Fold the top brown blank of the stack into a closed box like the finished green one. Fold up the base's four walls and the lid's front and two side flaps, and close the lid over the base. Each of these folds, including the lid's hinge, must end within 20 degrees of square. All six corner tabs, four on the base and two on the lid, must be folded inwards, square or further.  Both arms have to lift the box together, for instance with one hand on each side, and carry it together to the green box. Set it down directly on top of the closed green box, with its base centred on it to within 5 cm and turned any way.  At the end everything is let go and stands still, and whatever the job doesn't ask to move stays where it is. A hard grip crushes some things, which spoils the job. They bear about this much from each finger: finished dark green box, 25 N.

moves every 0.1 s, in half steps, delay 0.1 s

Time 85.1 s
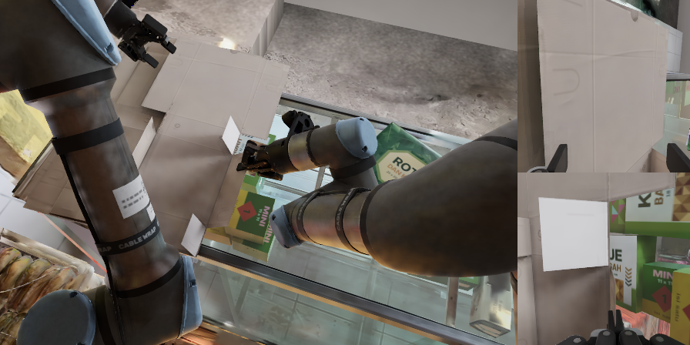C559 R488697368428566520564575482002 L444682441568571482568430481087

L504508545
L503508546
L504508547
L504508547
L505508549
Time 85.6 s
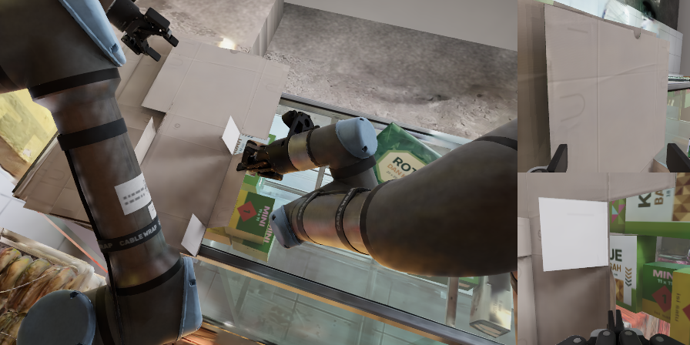C559 R488697368428566520564575482002 L444682448568571482568430481087

L505508549
L505508549
L504508545
L504508543
L504508538
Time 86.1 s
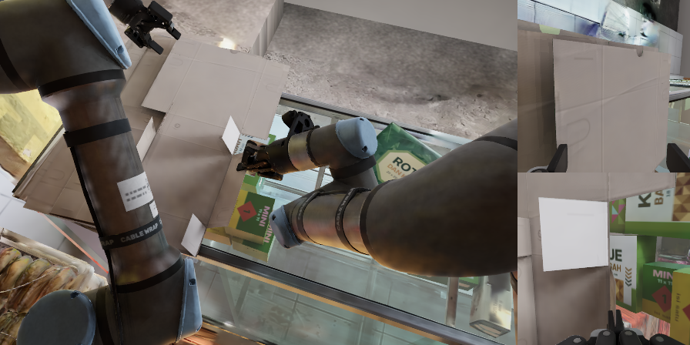C559 R488697368428566520564575482002 L445683456568571482568430481087

L503508537
L503508532
L502506530
L503506528
L501506524
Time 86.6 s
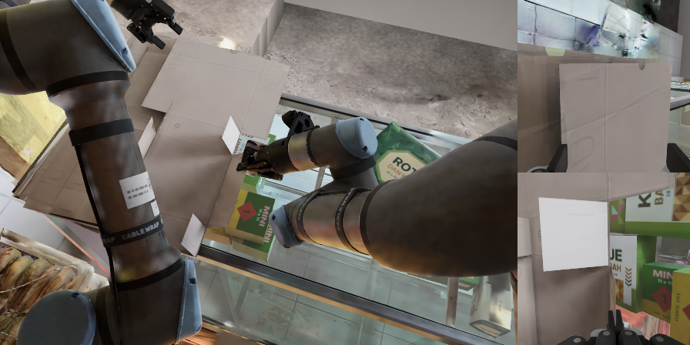C559 R488697368428566520564575482002 L445683461568571482568430481087

L502506521
L501506520
L502506517
L502506517
L501506515
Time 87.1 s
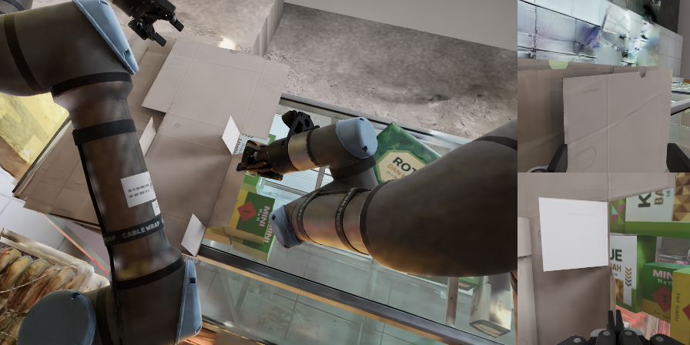C559 R488697368428566520564575482002 L446684464568571482568430481087

L500506513
L502506513
L501506511
L500506509
L500504509
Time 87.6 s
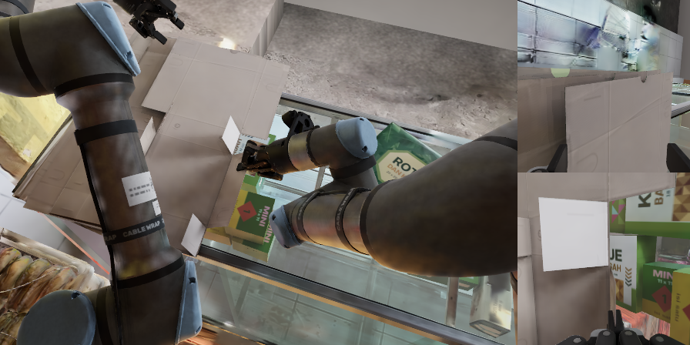C559 R488697368428566520564575482002 L446684466568571482568430481087

L500504509
L502504508
L502504508
L502506508
L500506509
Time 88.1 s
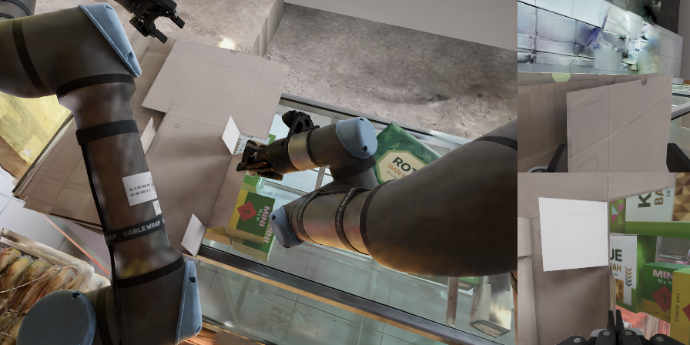C559 R488697368428566520564575482002 L446684468568571482568430481087

L500506509
L500506509
L501506506
L500504504
L501504502
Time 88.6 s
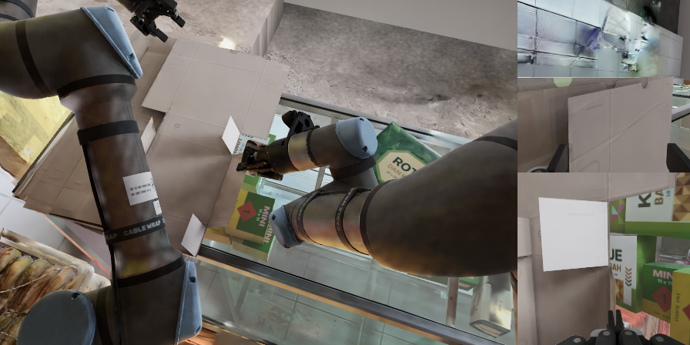C559 R488697368428566520564575482002 L446684469568571482568430481087

L501504502
L500504500
L500504500
hold
hold
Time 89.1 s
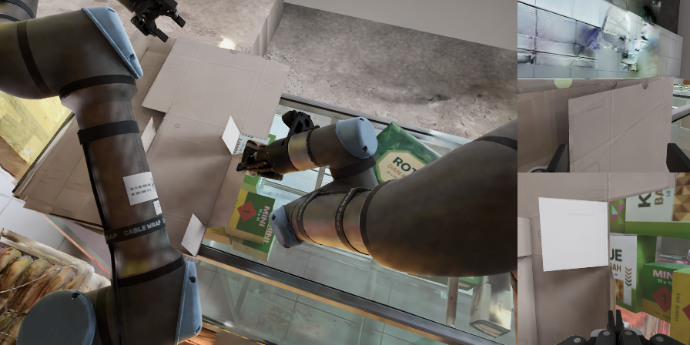C559 R488697368428566520564575482002 L446684469568571482568429481087

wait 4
L500508500
L502518499
L502526499
L504534498
L505536497
L506538499
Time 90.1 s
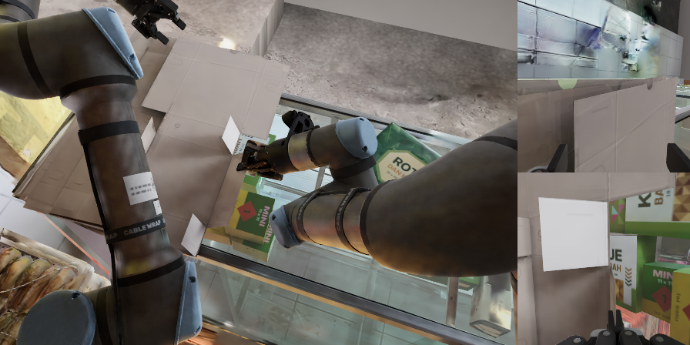C559 R488697368428566520564575482002 L446687469568571482568429481087

L513530496
L520522495
L526516494
L530510492
L532492493
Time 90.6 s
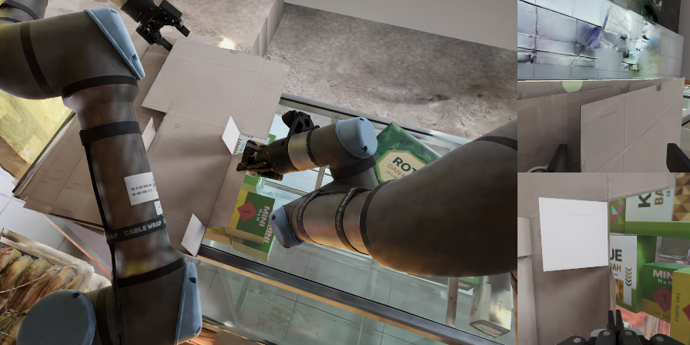C559 R488697368428566520564575482002 L448692468568571481568429481087

L534474492
L544444489
L554416487
L557414485
L556422483
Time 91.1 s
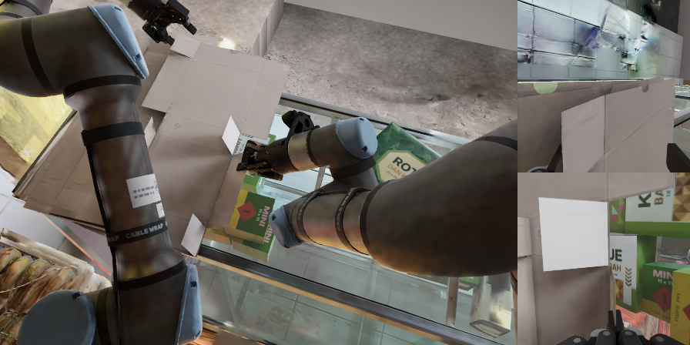C559 R488697368428566520564575482002 L454687467568571482568429481087

L553440485
L547456486
L543468487
L533476490
L530482492
